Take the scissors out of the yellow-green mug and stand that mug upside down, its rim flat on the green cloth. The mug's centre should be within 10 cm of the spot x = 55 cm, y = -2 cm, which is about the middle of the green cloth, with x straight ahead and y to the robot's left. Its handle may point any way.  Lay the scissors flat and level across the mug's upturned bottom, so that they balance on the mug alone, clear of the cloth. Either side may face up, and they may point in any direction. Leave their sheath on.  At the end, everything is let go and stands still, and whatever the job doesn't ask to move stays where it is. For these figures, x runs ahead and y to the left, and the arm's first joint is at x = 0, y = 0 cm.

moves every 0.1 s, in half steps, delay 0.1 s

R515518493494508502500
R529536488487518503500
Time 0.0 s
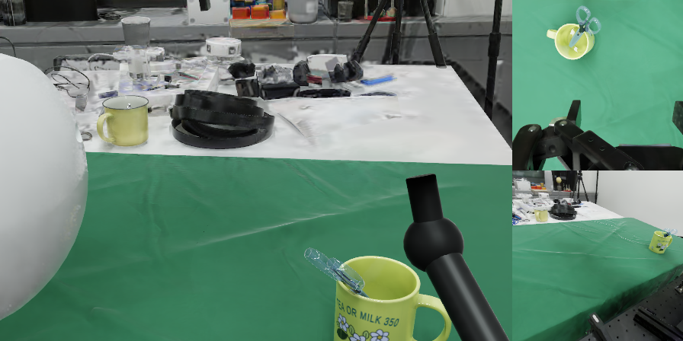C523 R501524403514599496401515506087e453441292

R547556482481530505500
R559568478474538505500
R564568478470544508500
R565564483467546510500
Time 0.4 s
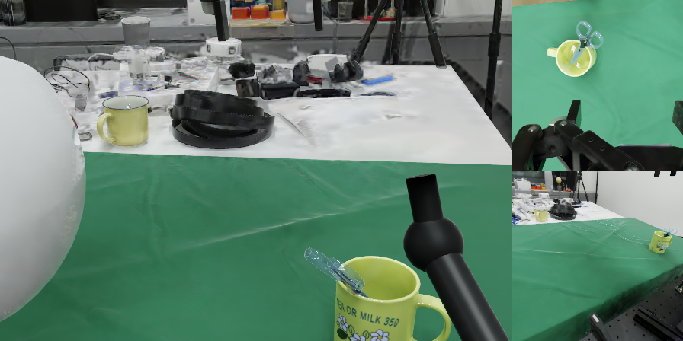C523 R506532399511599487402513517087e455440299

R563558487469546512500
R558556490468548514500
R554556491469548516500
R552558493471548518500
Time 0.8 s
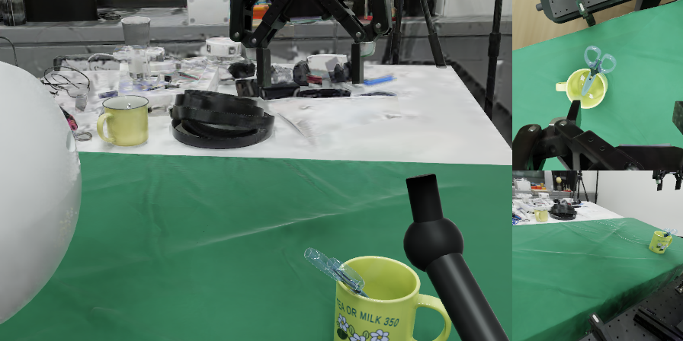C523 R515543395502596471407512536087e459440313

R548560491472548519500
R547562489473548521500
R543566487473548521500
R537564489476544521500
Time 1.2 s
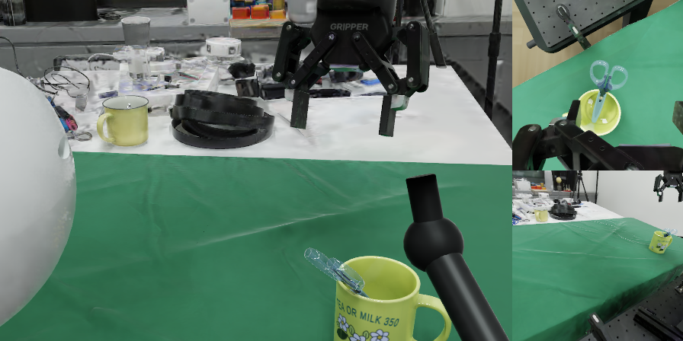C523 R522554391485591461417510554087e466443328

R528548494481534517500
R516540495484528515500
R506530498487526513500
R500522497489524511500
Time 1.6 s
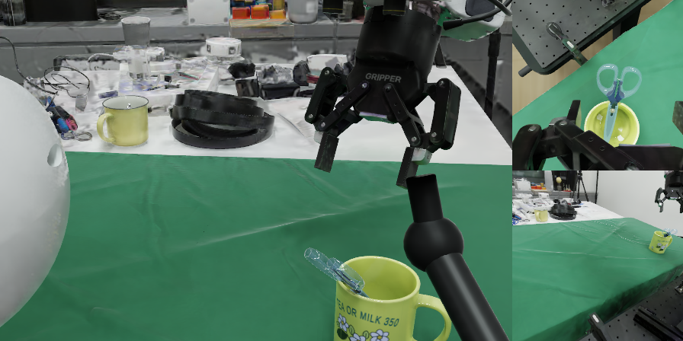C523 R525563388471585456425509566087e473449338

R499518496490520510500
R502508499493516508500
R497506500495512506500
R496502501495510504500
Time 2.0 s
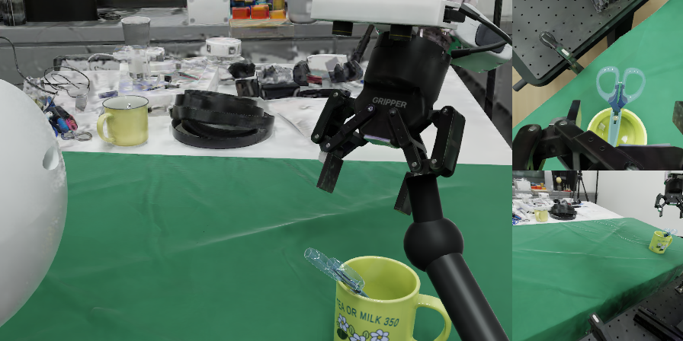C523 R525568386465582455430508571087e475451342

R493502500495510504500
R492504499495510504500
R490506497498510504500
R492504496498508504500
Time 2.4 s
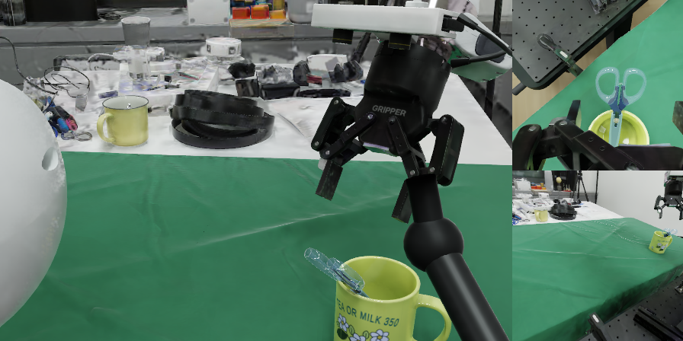C523 R525570386464582455431509572087e476452343

R493500498498508504500
R493498498500508503500
R494496499500508503500
R494494499500506503500
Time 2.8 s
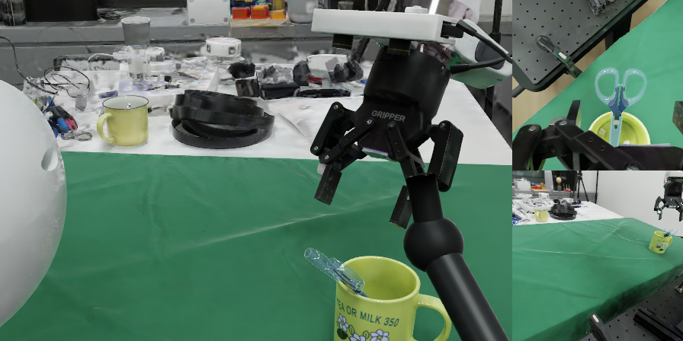C523 R524571385463581455431509572087e476452344

R494494499500506503500
R494494499
R496496498
R497496500
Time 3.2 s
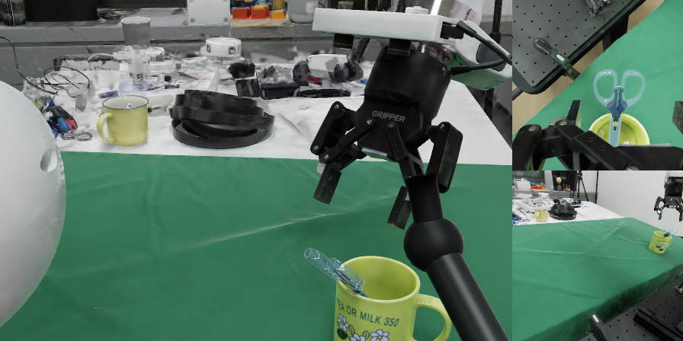C523 R524571385461581456433508573087e477452344

R500496500
hold
hold
R501496502
R501496502
R501496502
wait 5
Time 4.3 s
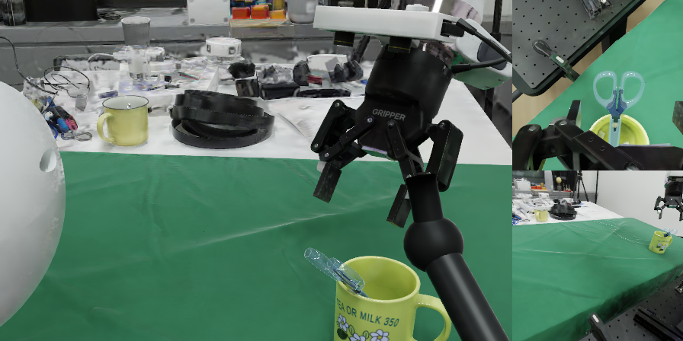C523 R524570385461581456433508574087e477452344

hold
R487524487500500503494
R475548474499502506494
R472552471499502506495
R473562468
R475566471502500503500
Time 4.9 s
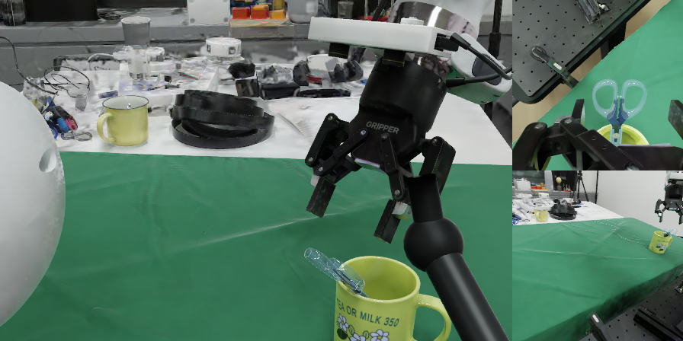C523 R521573382458579455434508575081e477452344

R479560476
R481554479
R490540487
R495528494
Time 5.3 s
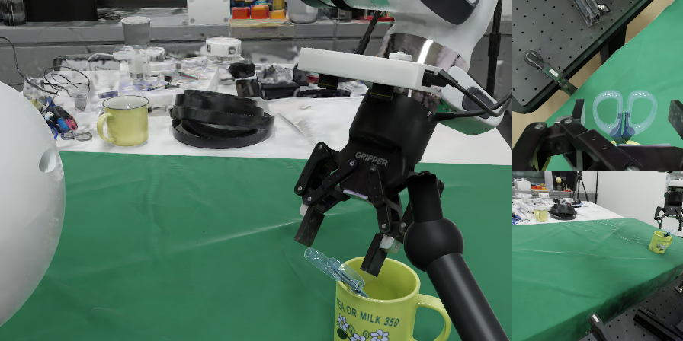C523 R518579379457578455435508575081e477452344

R496522498
R497520500
R499520498
R499520498
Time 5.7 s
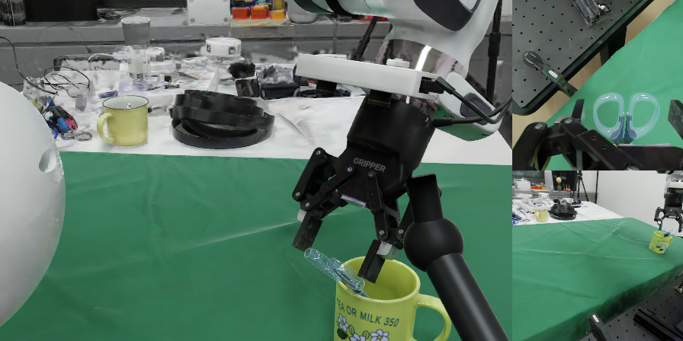C523 R518580378457578455435507576081e477452344

R499516498504496502460
R497512500501498502460
R500506500501498502460
R501502502500500500460
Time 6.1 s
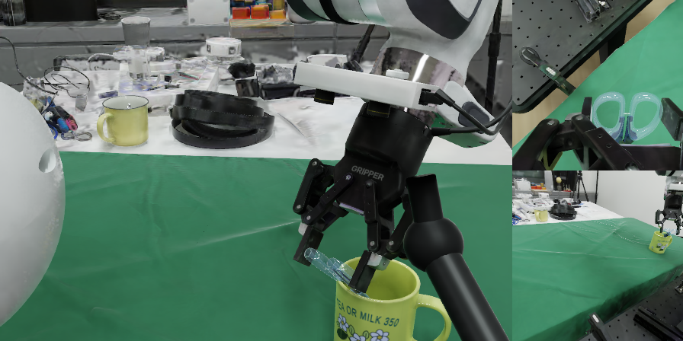C523 R517582378457579456434506575065e477452344

R501502502500500500460
R501502502500500500460
R501502502500500500460
hold
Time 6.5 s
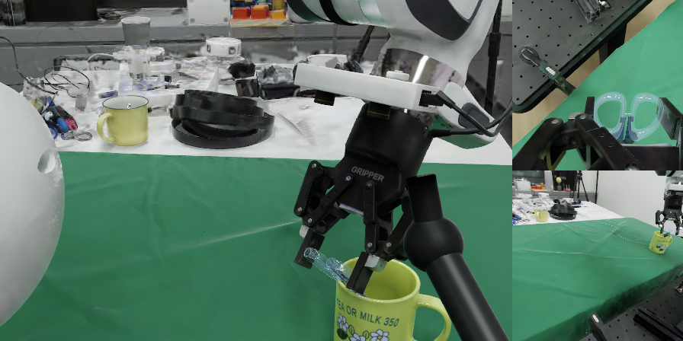C523 R517582378457579456434506575063e477452344

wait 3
R497484500
R494468495
R485440491
R478412484
R469378476
R463354468
R464352462
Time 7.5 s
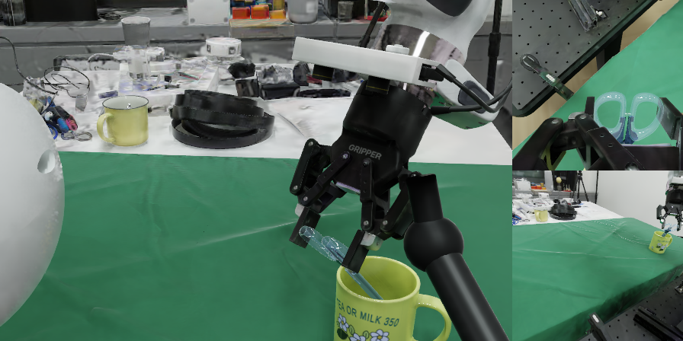C523 R516574378456579457434503575063e475450339

R463360458496500495490
R468402462495500494490
R477440467495500494490
R482470471492500493490
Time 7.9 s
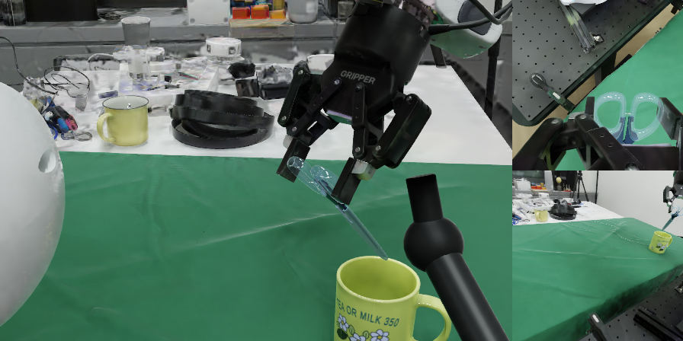C523 R512557376455579459434502575063e470444329

R486484473491500495490
R489488476491500495490
R491486479492500496490
R492484483495500496490
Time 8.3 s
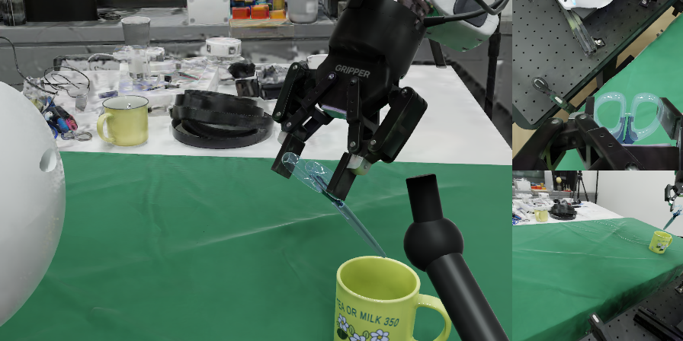C523 R511556375456579458434503575063e469444327

R496484488
R498488491
R499494496
hold
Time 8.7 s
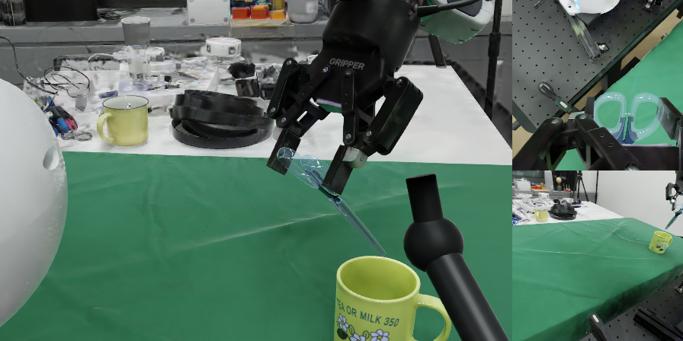C523 R510554373458579456434506575063e468443325

hold
R501504502
R502504503
R502504503
R502504503
R502504503
R502504503
R502504503
R501504534504504495490
R500504566510508490490
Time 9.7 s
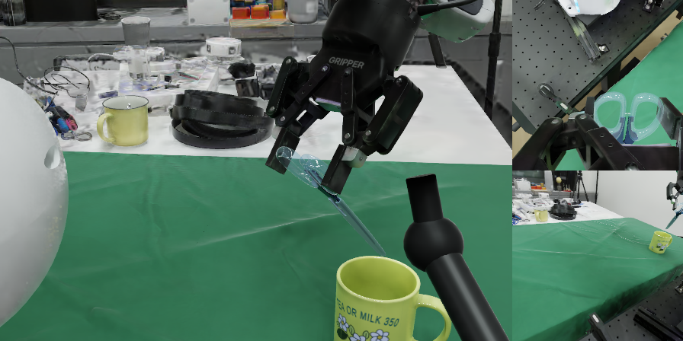C523 R510554373457579456434506575063e467443324

R500504566508508491490
R497508581511512489490
R498516592515514486490
R498522602518516484490
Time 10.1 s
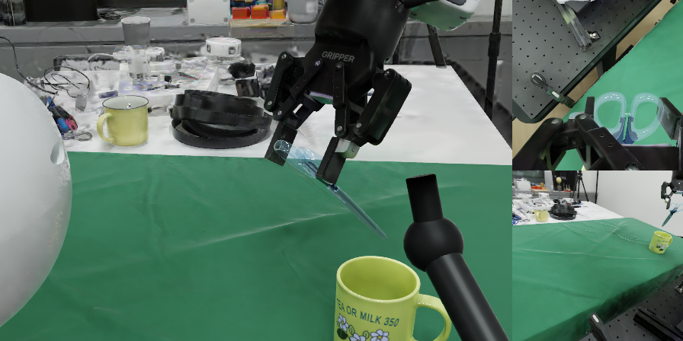C523 R510555380461583461437506577063e467443325

R497530604518518481490
R495538605518520481490
R494544600519522478490
R493554596519522478490
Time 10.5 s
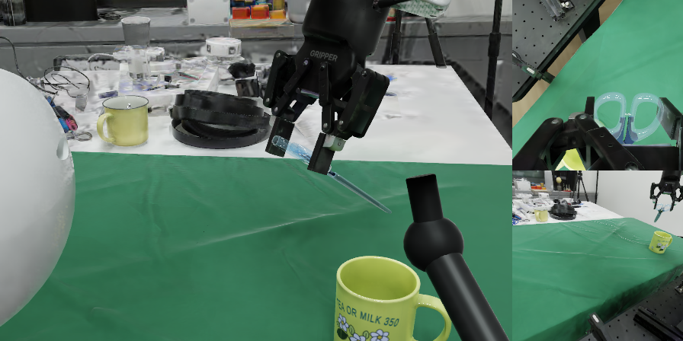C523 R510558393467590470442506581063e466443327

R491560590519522478490
R489560581519522478490
R489564577519522478490
R489566574517522477490
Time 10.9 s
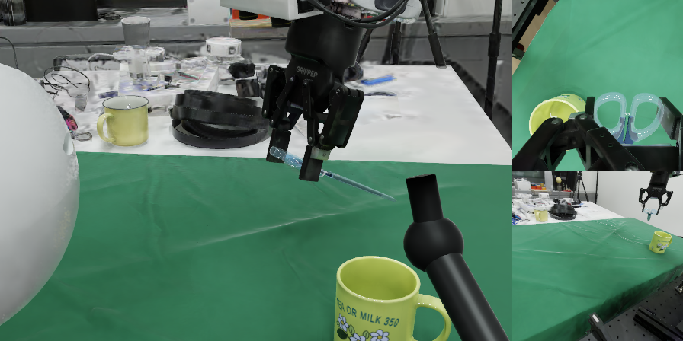C523 R510567407478596482452505587063e466444331

R491564570516522478490
R491568567514522476490
R494572568514520476490
R496572564513520475490
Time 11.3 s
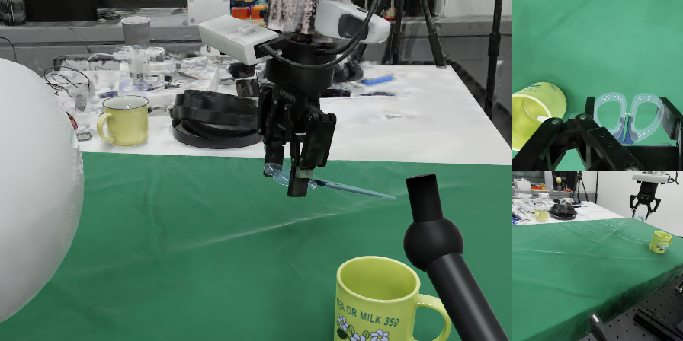C523 R509577418489599492462503592063e465446336

R499578561510518474490
R500580558509518473490
R500584558509518473490
R500588553510518474490
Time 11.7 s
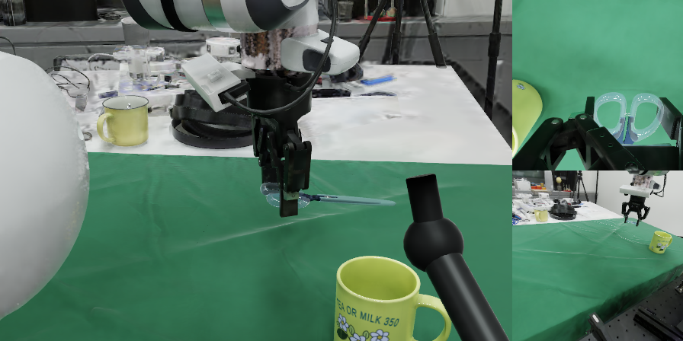C523 R508588427502600499471502596063e464450345

R504588545509518475490
R508582537507516480490
R512564529505512484490
R513552523503508488490
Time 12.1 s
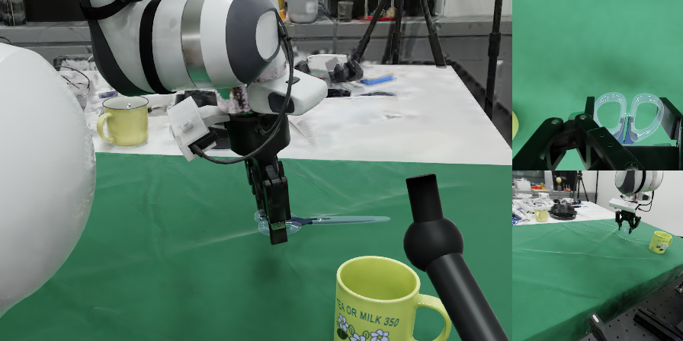C523 R507599433513599502478501598063e462455354

R516542521503506490490
R515536519502504493490
R512532516502504493490
R511528514501502494490
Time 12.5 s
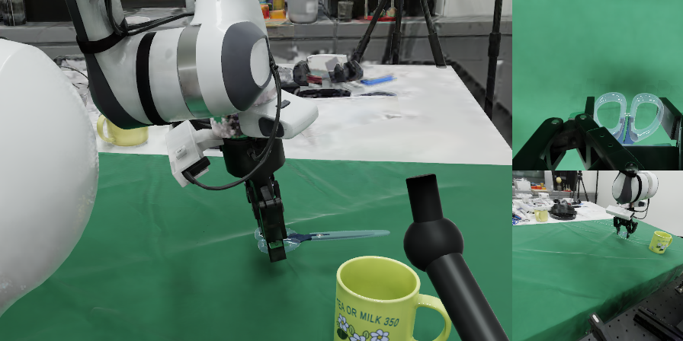C523 R507607434518598502482501598063e461460360

R510520513
R510518513
R510518513
R510520510
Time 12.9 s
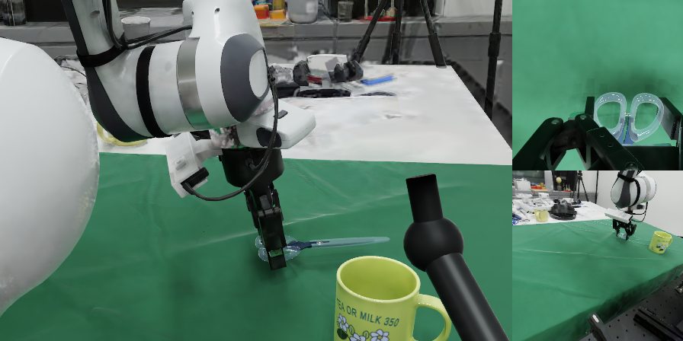C523 R507610435519598502482501598063e460462363

R510520510
R507516510
R507512510
R507508510
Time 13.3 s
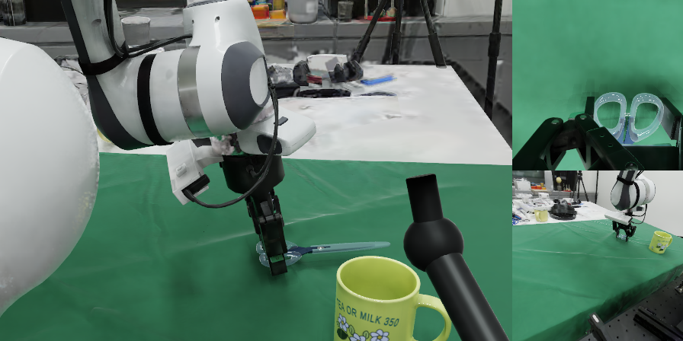C523 R508612435519598502482502598063e460463364

R506504511
R506504511
R506504511
R506504508503502500515
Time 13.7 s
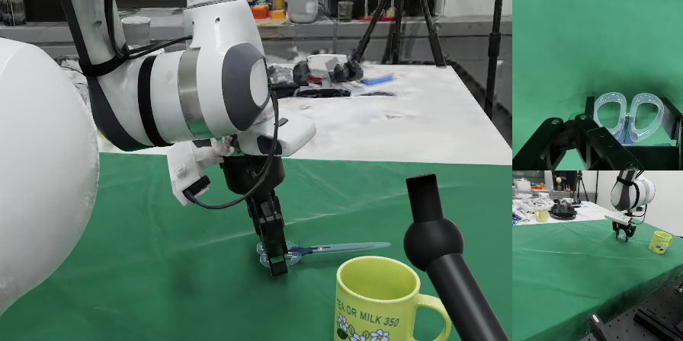C523 R508612435520598502482501598063e460464364

R505504506503502500515
R504504502500500500515
R503502500500500500509
hold
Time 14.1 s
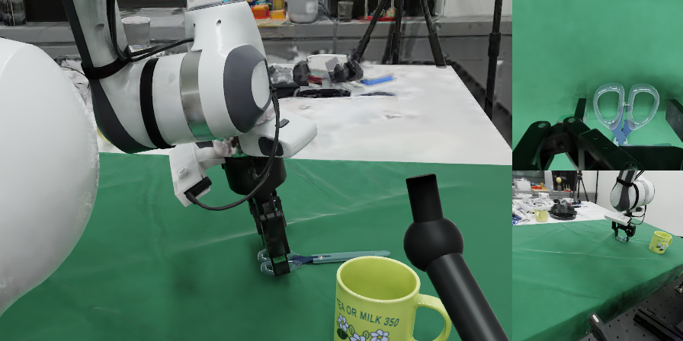C523 R509612436520598503483501598078e460464365

hold
hold
hold
hold
R497500500
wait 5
R499466498500500503500
R499432498499502506500
R503390490498508517500
